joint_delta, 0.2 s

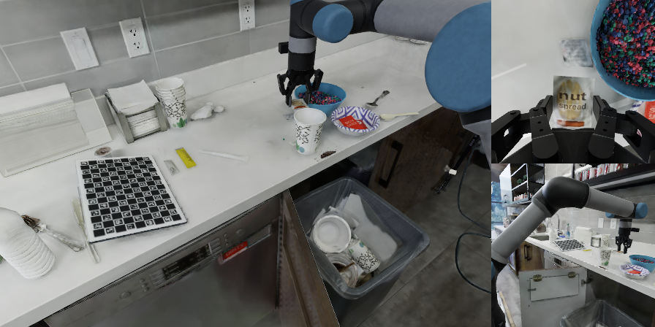R joints -192 -46 53 -97 -90 8, 792 -34 97, -1 0 -100, -35 -94 0, 50. Camera 179 514 524, 67 -38 -64, -52 -85 -5

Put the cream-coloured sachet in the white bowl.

R411386624489499426499
